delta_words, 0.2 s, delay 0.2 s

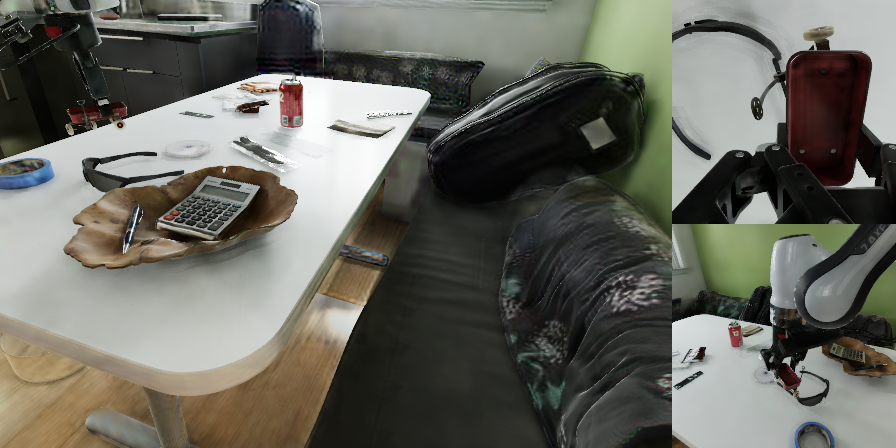R -447 214 775, 8 99 8, -58 -2 82, 51. Camera 328, 2 51 86, 100 -4 0

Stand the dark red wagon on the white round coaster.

R right 57 down 4 away 50 tipnear 1 ccw 1 close 40
